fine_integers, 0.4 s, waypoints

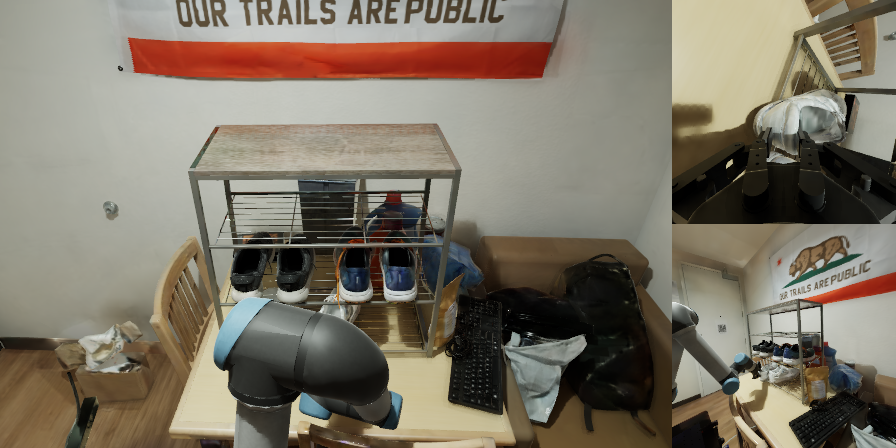R 594 74 113, 63 35 -69, 61 33 72, 29. Camera -298 -15 1090, 84 -1 -54, -1 -100 0
59384,7356,11325,13189,22070,9464,2898

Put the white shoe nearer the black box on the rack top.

57192,6132,13346,13181,21976,9505,3
